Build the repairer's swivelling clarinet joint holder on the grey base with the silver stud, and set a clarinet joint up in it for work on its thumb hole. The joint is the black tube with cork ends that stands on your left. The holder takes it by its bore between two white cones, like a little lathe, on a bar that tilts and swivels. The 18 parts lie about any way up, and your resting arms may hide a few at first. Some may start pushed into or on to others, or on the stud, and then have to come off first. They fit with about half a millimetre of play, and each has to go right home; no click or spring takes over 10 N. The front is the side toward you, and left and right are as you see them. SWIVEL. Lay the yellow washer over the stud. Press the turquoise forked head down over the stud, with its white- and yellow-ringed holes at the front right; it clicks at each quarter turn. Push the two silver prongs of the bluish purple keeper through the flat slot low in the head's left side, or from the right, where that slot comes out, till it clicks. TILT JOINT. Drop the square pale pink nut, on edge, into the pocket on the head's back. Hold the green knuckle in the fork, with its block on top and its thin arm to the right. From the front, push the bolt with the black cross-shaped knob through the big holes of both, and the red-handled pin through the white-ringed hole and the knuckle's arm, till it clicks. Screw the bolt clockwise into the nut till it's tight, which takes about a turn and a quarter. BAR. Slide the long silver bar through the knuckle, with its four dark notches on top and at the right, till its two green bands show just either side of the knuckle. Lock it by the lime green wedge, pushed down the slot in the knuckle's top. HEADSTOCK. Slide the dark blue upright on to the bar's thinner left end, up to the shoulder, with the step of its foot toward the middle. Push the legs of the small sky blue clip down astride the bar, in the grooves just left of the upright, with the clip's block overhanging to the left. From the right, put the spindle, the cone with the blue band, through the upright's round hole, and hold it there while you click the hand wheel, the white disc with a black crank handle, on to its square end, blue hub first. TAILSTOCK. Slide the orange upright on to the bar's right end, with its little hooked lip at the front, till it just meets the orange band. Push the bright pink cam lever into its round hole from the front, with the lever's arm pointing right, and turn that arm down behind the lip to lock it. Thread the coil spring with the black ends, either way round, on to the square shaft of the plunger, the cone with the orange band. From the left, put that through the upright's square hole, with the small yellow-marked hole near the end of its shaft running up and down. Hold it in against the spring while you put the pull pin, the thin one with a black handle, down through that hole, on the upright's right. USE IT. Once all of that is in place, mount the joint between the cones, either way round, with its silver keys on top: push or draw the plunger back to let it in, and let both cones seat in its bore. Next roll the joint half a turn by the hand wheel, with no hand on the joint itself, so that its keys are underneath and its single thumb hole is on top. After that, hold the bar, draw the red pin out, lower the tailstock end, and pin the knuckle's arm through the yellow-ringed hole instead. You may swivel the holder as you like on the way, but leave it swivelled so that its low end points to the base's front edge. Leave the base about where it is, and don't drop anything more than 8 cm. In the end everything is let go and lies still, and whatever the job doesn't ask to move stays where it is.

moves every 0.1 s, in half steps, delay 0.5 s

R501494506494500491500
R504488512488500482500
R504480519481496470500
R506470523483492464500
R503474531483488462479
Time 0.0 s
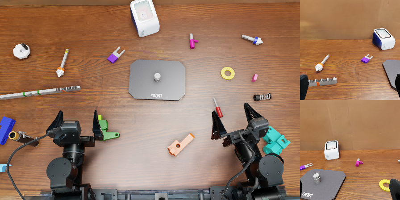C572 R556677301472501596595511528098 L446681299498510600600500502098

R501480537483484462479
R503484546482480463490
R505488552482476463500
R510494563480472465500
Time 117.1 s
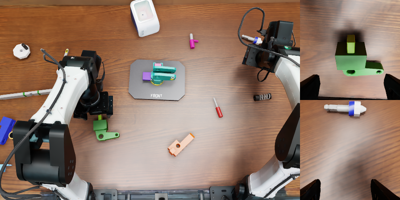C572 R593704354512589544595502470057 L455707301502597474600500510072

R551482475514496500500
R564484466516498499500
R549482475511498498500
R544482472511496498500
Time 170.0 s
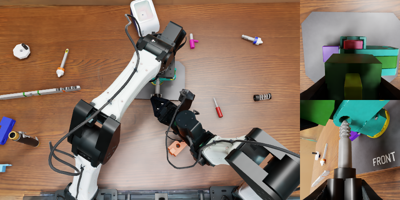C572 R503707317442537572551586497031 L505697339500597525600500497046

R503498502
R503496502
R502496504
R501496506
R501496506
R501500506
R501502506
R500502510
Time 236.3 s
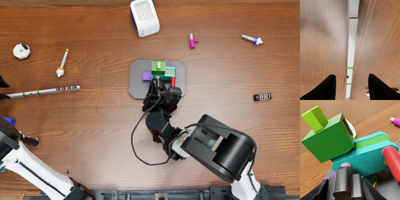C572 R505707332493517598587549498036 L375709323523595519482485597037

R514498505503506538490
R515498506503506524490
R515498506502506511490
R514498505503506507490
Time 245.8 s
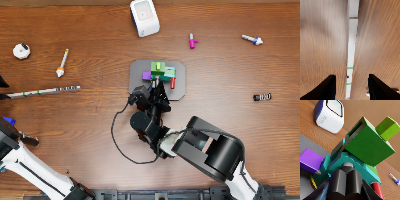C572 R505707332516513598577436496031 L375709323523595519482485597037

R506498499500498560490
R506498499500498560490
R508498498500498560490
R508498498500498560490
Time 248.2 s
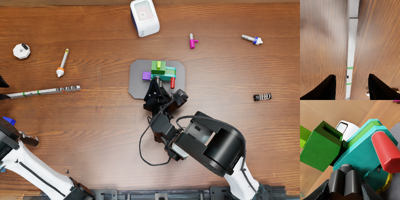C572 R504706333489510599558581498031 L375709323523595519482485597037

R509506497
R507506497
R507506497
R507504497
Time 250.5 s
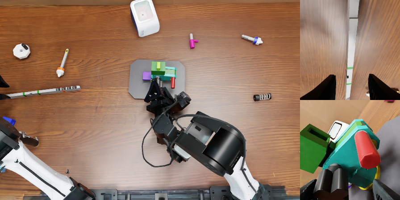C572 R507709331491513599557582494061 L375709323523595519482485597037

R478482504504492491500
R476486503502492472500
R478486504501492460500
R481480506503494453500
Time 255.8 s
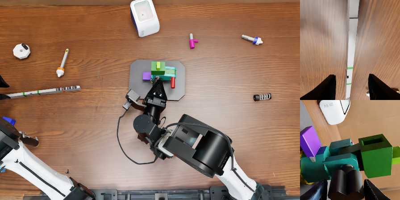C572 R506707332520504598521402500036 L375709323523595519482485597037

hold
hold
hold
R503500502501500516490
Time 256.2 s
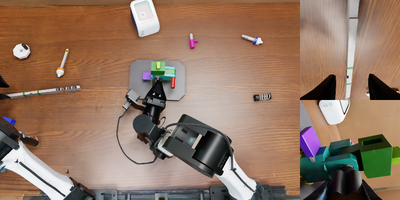C572 R506707332521504598521402500031 L375709323523595519482485597037

R505498503502502533490
R503498502503500546490
R502498501503500556490
R502500501505500559490
R502500501506498562490
R502500501506498562490
R502500501503496563490
R502500501503496563490
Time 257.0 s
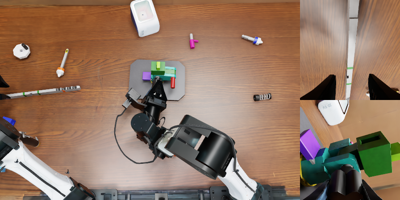C572 R506707332521507598532405500031 L375709323523595519482485597037

R502500501503496563490
R502500501503496563490
R502498501503496563490
R502498501501496562490
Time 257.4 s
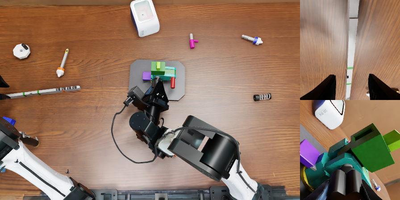C572 R506707332520510598556417497031 L375709323523595519482485597037

R502498501501496562490
R503498499501496562490
R503498499503496560490
R503498499503498560490
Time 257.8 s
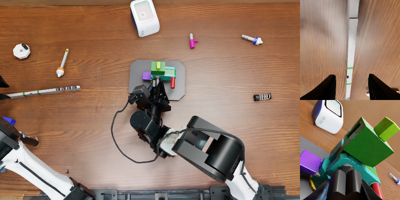C572 R505707332516513598577437496031 L375709323523595519482485597037

R503500499503498560490
R503498499503498560490
R504498501503496560490
R504498501501496559490
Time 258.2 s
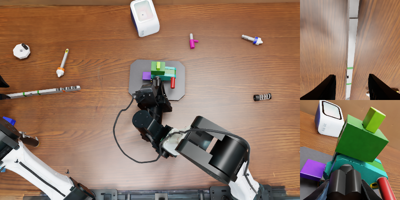C572 R505707332512516598592461495031 L375709323523595519482485597037

R504498501501496559490
R504498501501498559490
R504498501501498559490
R506498499501498559490
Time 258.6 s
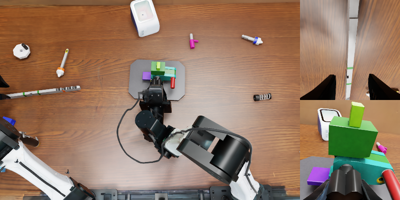C572 R505707332507517598599488495031 L375709323523595519482485597037

R506500499501498559490
R506500499501498559490
R506500502502500557490
R504500501502500557490
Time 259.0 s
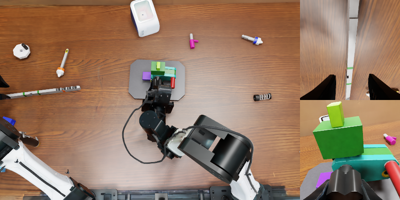C572 R505707333502517599599516495031 L375709323523595519482485597037

R504500501502500557490
R507500500502500557490
R507500500500500556490
R507502500501500549490
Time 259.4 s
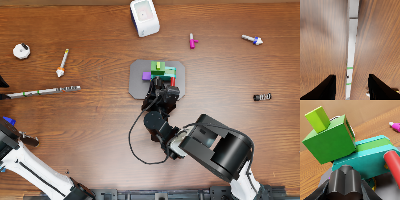C572 R504707333496516599590543497031 L375709323523595519482485597037

R507502500502500540490
R507502500500500532490
R507502500499500526490
R507502500500500517490
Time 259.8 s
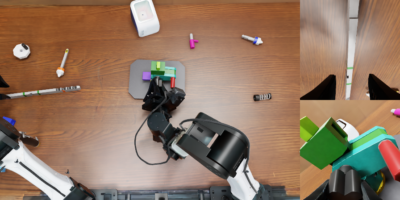C572 R504707333492513599574567497031 L375709323523595519482485597037

R507502500500500510490
R508502498
R508502498
R508502498
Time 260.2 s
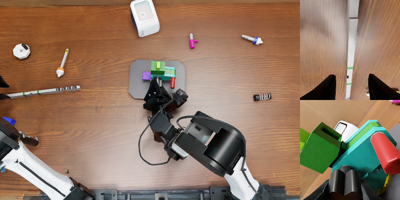C572 R504706333490511599559580497031 L375709323523595519482485597037

R507502500
R507502500
R506502499
R504502501
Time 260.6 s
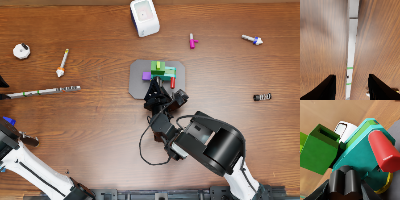C572 R504706333490511599555584497031 L375709323523595519482485597037

R504502501
R504502501
R503502499
R503502499
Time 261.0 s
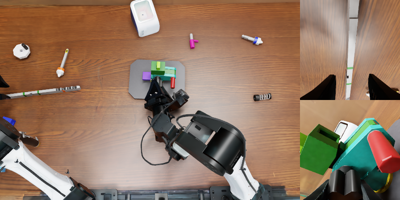C572 R504706333488510599554584498031 L375709323523595519482485597037

R503502499
R503502499
R504502501
R503502499
R503502499
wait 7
R501502498500500500532
R498502499500500500532
R497498501502500501519
R493490503
R492488502
R491488503
R489488502502496504500
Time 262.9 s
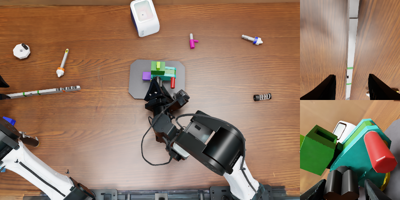C572 R505707333489511599555584497052 L375709323523595519482485597037

R489488502502496504500
R487488501501494488500
R486488500499494473500
R486488500499494458500
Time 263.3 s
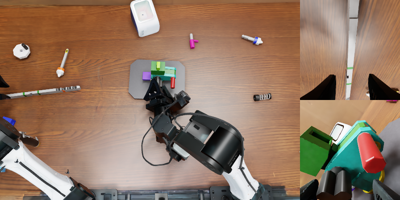C572 R506708333491511599555583496061 L375709323523595519482485597037

R484476501503496456500
R488474504503496453500
R489474505504498452500
R489472502504498452500
R488472504505498450500
R488468504505498450500
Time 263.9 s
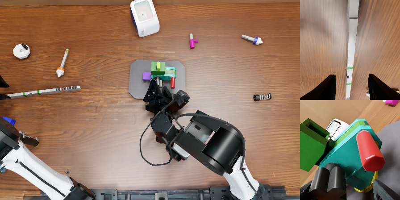C572 R506710332492515599567574495061 L375709323523595519482485597037

R488466504505500450500
R487462505506500453500
R484458506506498456500
R484454506506498456500
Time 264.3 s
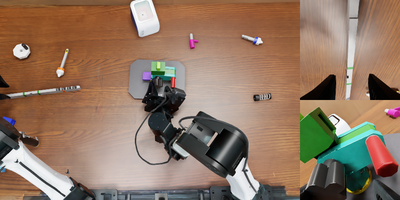C572 R507711332495518598585553495061 L375709323523595519482485597037

R481452506506498456500
R479452505508498457500
R479452505508496457500
R481456506506496456500
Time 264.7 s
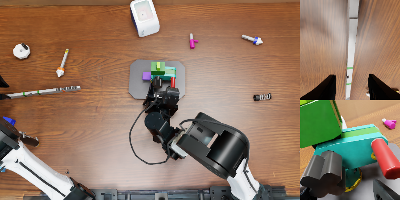C572 R508713332500521598597525495061 L375709323523595519482485597037

R483456508507498454500
R482454509507500454500
R482460505506498453500
R483466503504498452500
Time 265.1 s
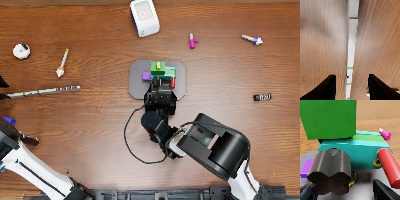C572 R508713332505522598600498496061 L375709323523595519482485597037

R483470503504498452500
R482472505502498451500
R483476503501498450500
R486482503501500450500
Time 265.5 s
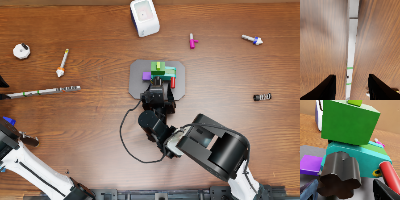C572 R508711332509519598596472497061 L375709323523595519482485597037

R486486503500500447500
R484488501500498447500
R483486503502498448500
R483484503499498448500
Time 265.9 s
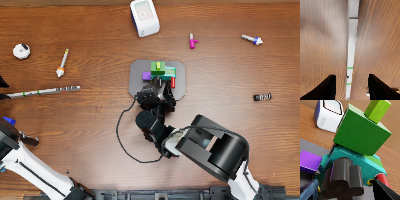C572 R507709333513516598586448498061 L375709323523595519482485597037

R484486501498498446500
R483484500499498448500
R482488502500498447500
R482488502498498446500
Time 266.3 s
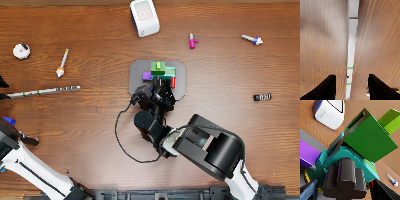C572 R508709333517513598568427498061 L375709323523595519482485597037

R482490502497498444500
R482488502498498460500
R482488502499496477500
R482488502500496490500
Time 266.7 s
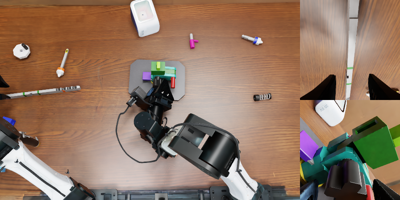C572 R508708333520509598547411499061 L375709323523595519482485597037

R480488501
R480488501
R480488501504496505500
R484488501504498505500
